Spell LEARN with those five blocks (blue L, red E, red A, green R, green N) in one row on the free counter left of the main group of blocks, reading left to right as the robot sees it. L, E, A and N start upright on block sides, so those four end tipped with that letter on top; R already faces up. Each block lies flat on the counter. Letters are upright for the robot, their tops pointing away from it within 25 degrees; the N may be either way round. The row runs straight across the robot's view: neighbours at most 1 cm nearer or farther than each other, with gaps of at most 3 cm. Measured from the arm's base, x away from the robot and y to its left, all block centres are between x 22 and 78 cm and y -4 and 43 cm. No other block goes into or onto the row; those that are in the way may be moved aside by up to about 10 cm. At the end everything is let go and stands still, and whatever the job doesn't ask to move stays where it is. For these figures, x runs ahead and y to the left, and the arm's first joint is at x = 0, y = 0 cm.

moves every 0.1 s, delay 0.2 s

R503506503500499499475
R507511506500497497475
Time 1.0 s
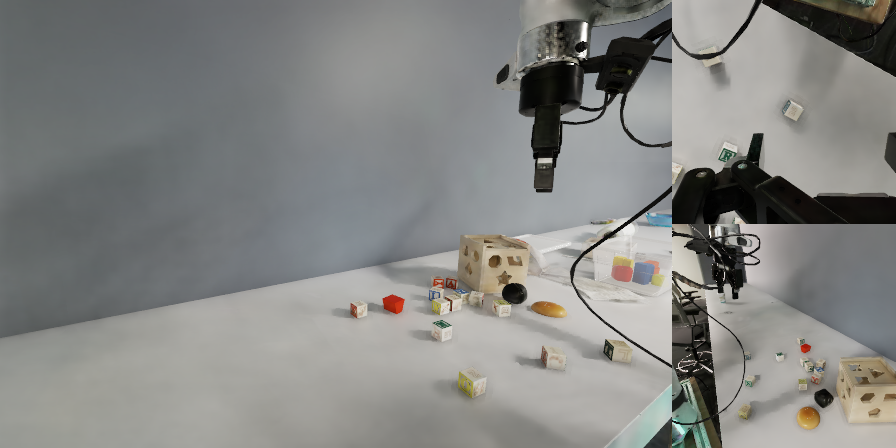C511 R575510367497599486445486418086e664456297

R514523512501494494477
R521533518502492492487
R529547525502489490500
R534556530501487488500
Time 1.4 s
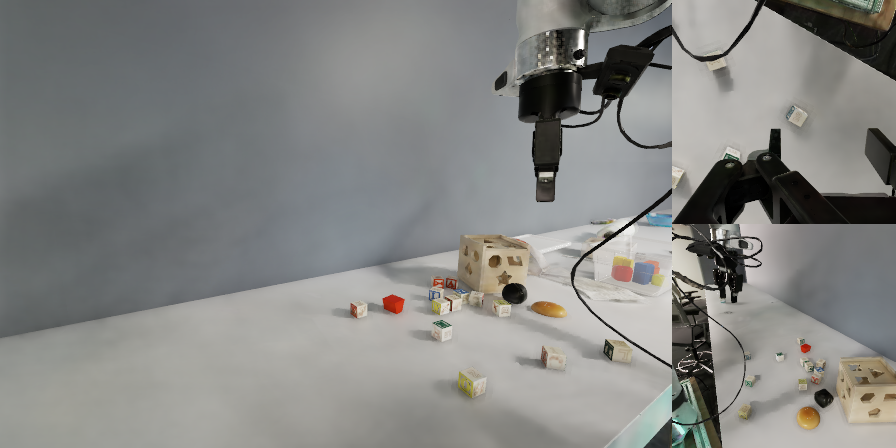C511 R578515369502599486447489416062e663456298

R538566532500485486500
R539572533500484485500
R536578531500485486500
R533581528499486488500
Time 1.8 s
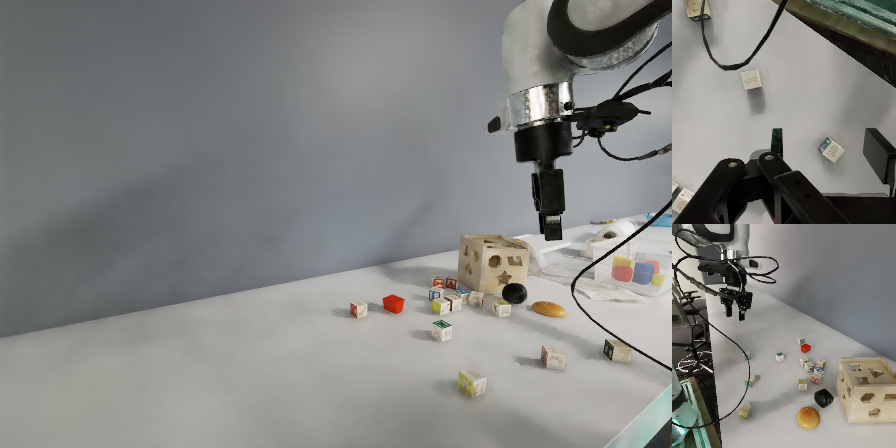C511 R590536379520597488460497409062e659453302

R527582522499489490500
R522582518499491492500
R515573512499494495500
R511564509499496497500
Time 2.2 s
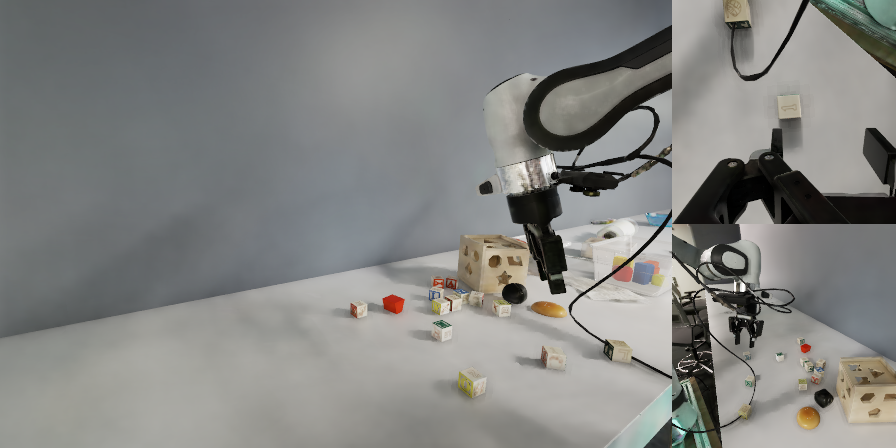C511 R597560385530595490469500405062e651449310

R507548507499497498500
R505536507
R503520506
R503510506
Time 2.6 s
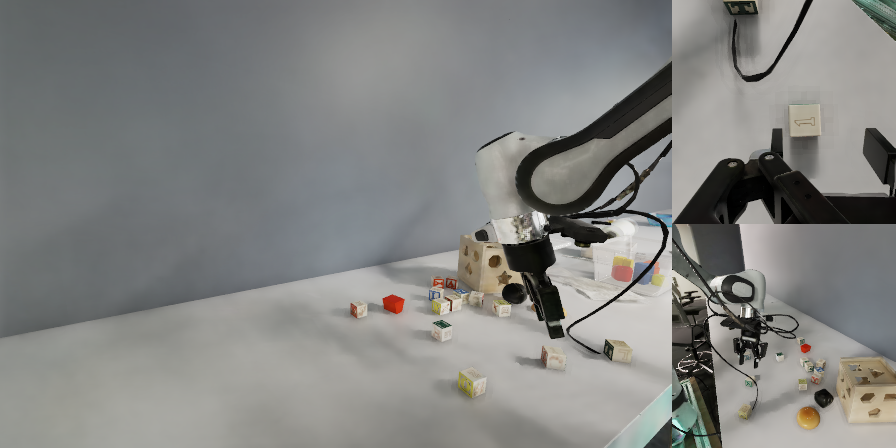C511 R599575385533594489472499404062e644447316

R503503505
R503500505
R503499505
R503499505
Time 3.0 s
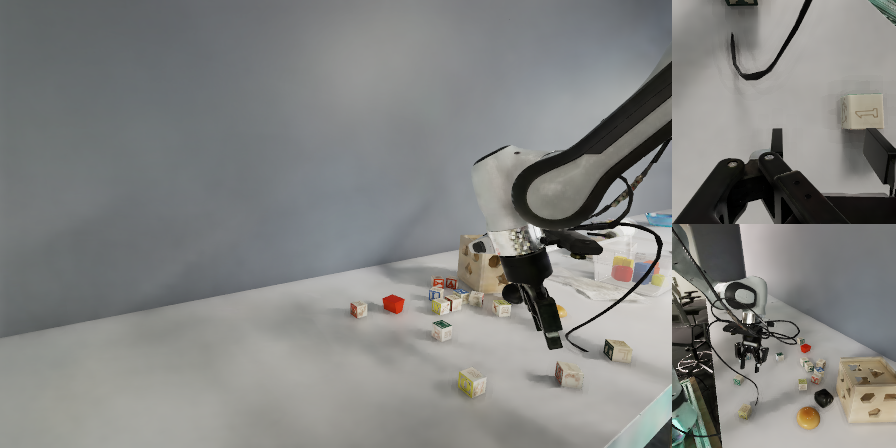C511 R599577385534594489472499404062e642447319

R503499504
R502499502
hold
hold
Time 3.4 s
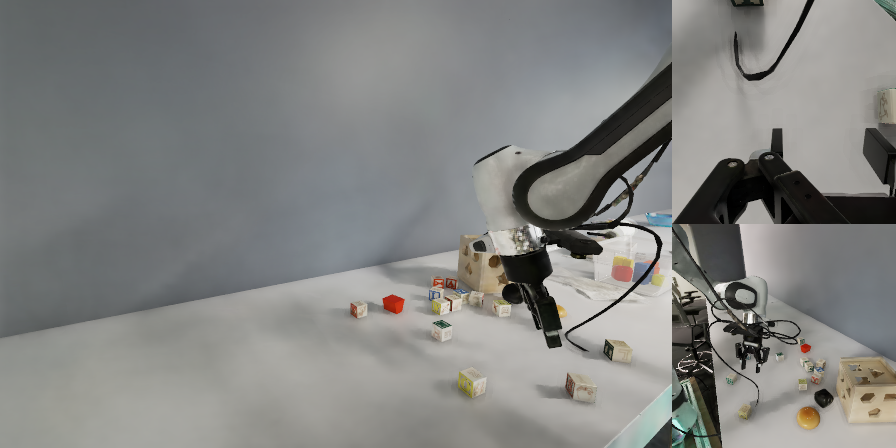C511 R599577387533594490472500404062e642447319

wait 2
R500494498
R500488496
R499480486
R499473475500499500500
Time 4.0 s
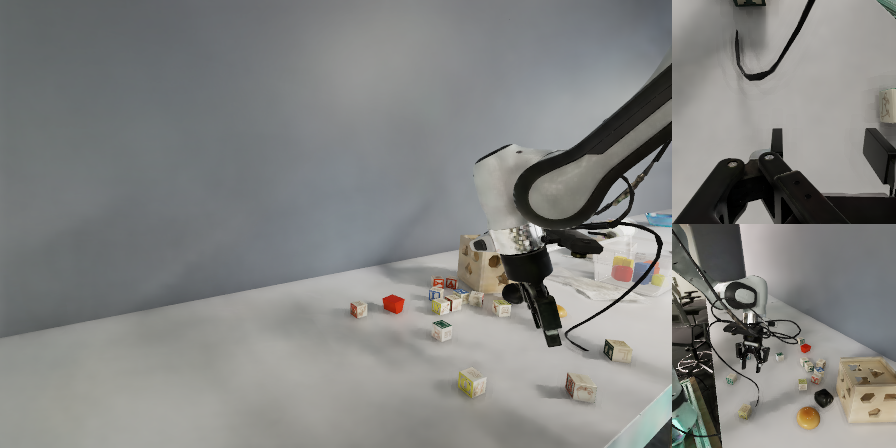C511 R599576387533594491472500404062e643447317

R496473458500498500500
R493476443499497500500
R492493441
R493508446
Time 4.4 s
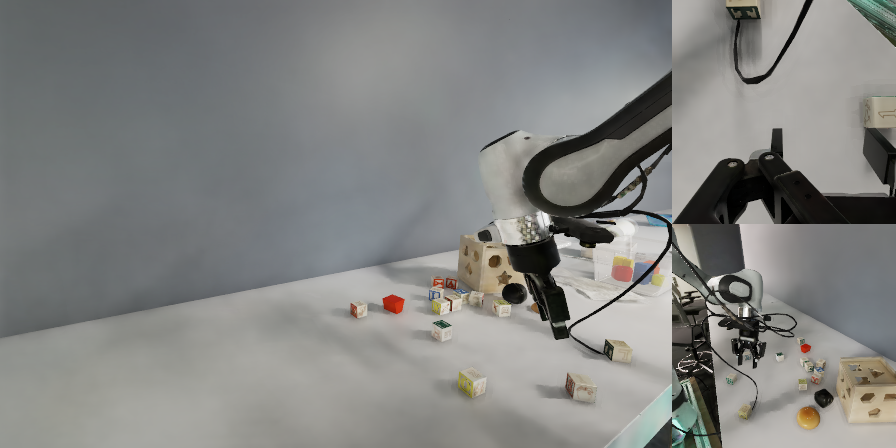C511 R599570381534594492475501403062e649449311

R496518462
R497521474
R495516485
R493509489
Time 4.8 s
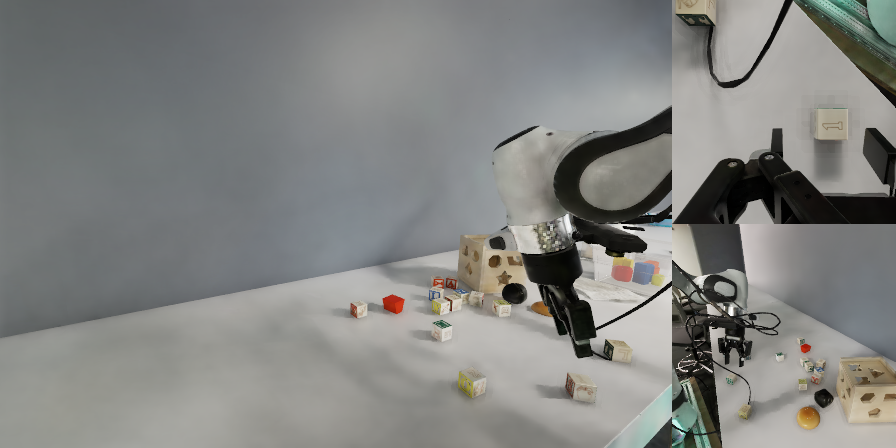C511 R599573370534594493477501403062e656451306

R492504492
R491502493
R492502493
R492502493
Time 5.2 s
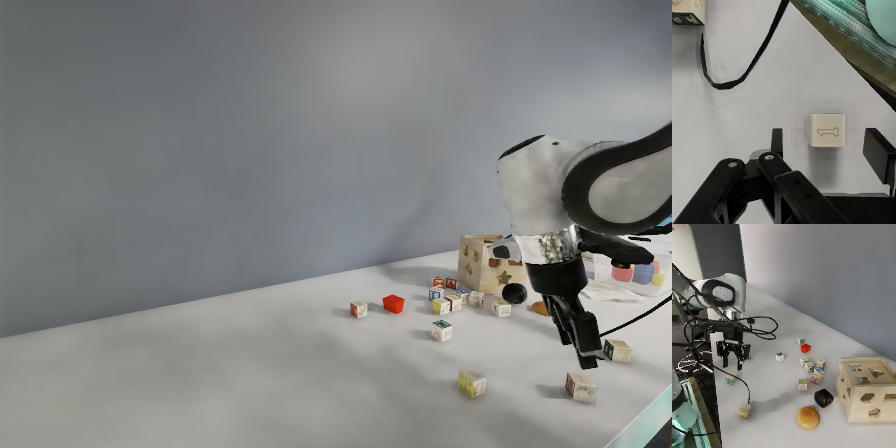C511 R599575369533594493477501403062e656451306

R493502494
R494501496
R496500498
R497499501
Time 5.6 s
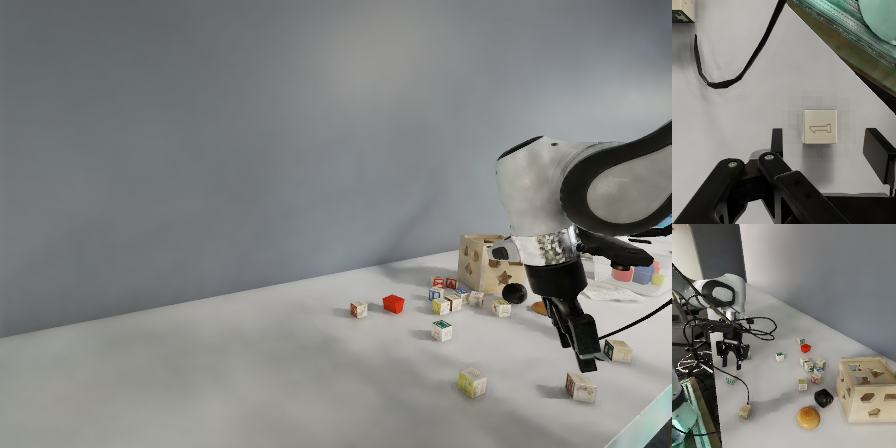C511 R598576367533594492475500403062e655451306

R499498502
R500498501
hold
hold
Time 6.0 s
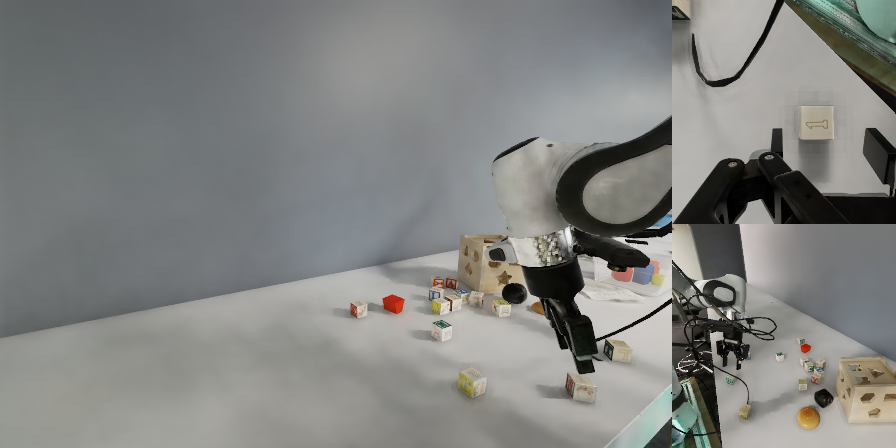C511 R597575367533594491475500403062e654450307

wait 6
R503506499500499500500
R504512498
R506520498
R507528498
R507530500
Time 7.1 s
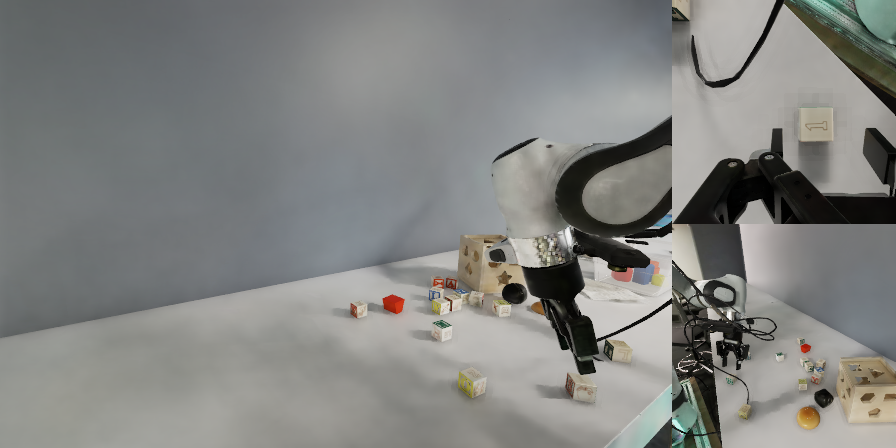C511 R598576366534594491475500403062e653450308

R507529501
R507525504
R507522505
R506516507
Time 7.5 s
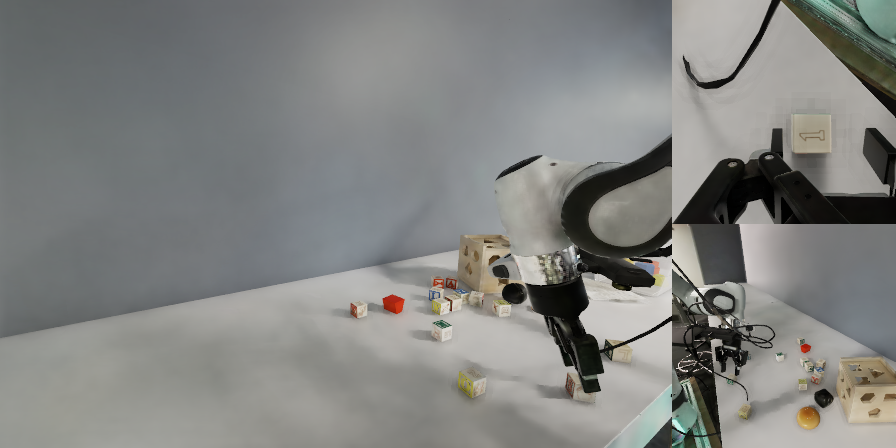C511 R599584364533594490475498403062e650449310

R506511507
R505508508503499500500
R505506508503499501500
R505506507503499501500
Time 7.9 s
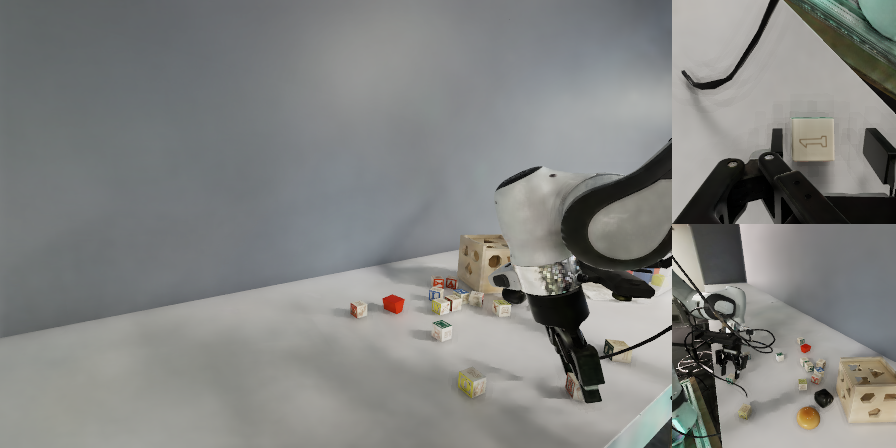C511 R599586364534594489475498403062e649448311

R505506507
R504505505
R503503503
R501501502
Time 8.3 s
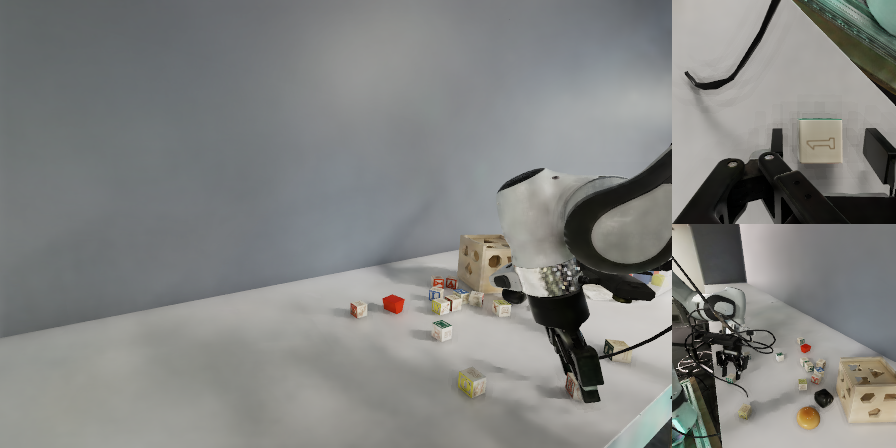C511 R600587366533594492476500403062e649448311

hold
hold
hold
hold
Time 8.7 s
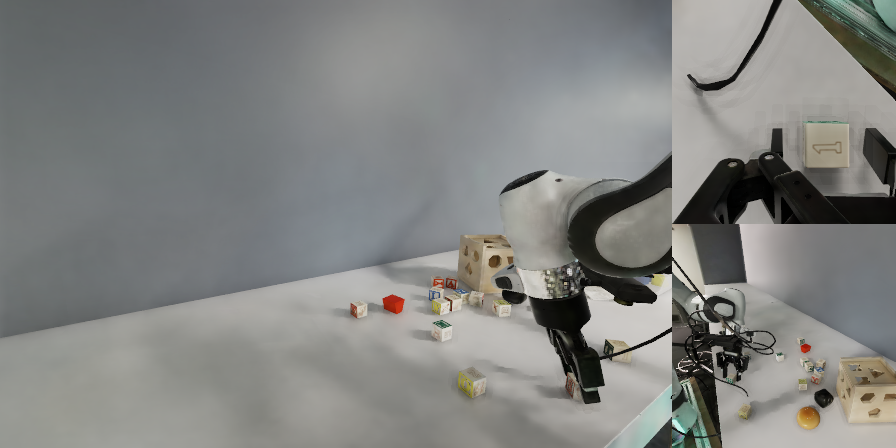C511 R600587366533594492476500403062e649448311

R500499500500500500460
R500499500500500500460
R500499500500500500460
R500499500500500500460
R500499500500500500461
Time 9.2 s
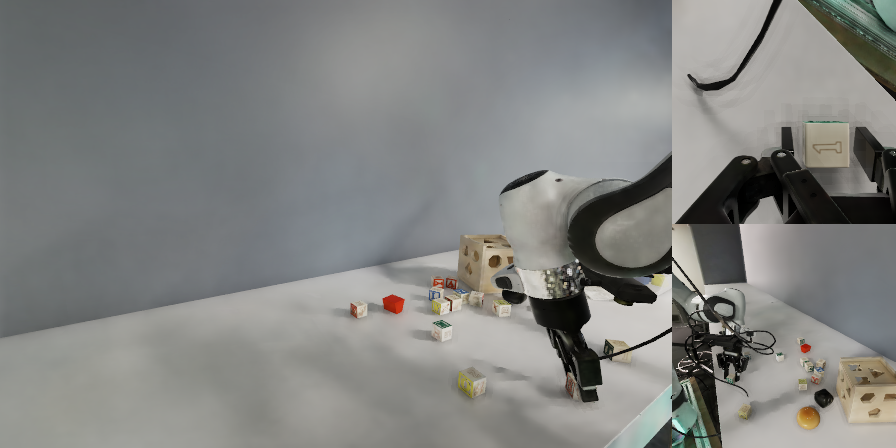C511 R600587366533594492476500403039e649448311

R500499500500500500470
R500492500500500500470
R500485500500500500470
R500473499
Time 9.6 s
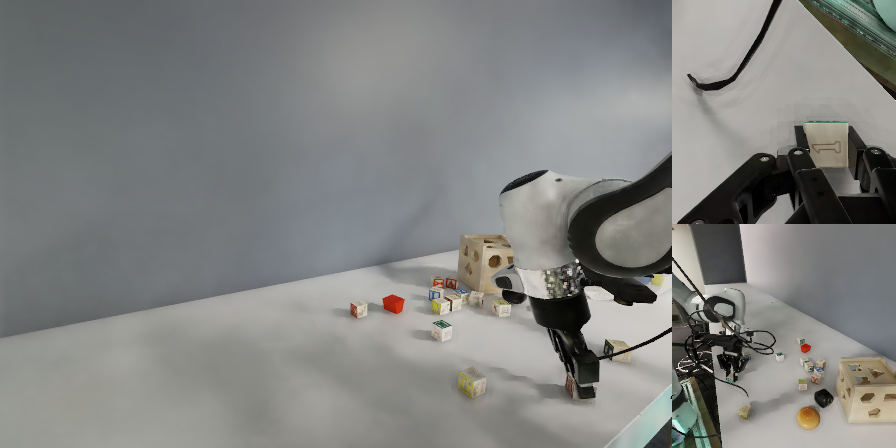C511 R600587366533594492476501403030e650449310

R500463499
R492454501499498500490
R484449503499496501490
R462454510498492501490
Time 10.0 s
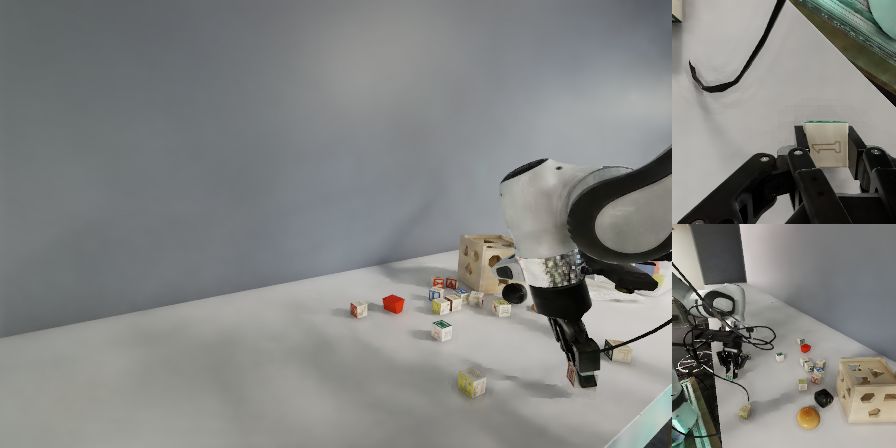C511 R601580368534594493475502403030e653450308

R443461517497489501490
R426474523496487500490
R417485527495486498490
R411497530494485496490
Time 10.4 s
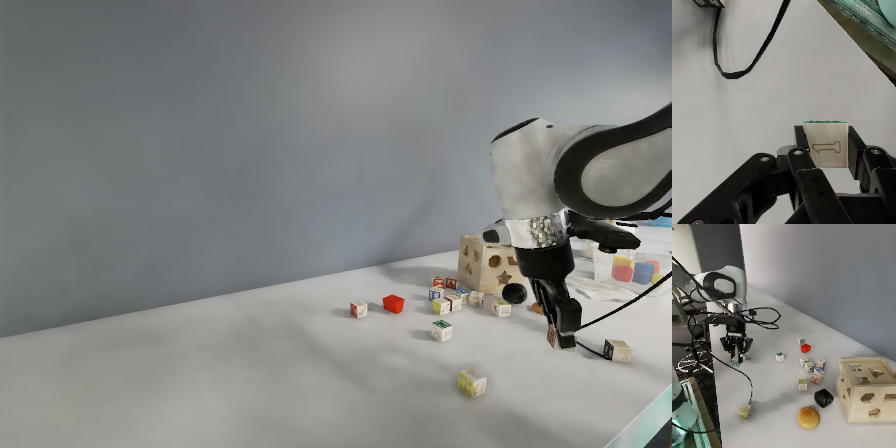C511 R590567375530595500482505402030e652450309

R407504532493485496490
R404509534493484496490
R403511535494484497490
R403512536495484497490
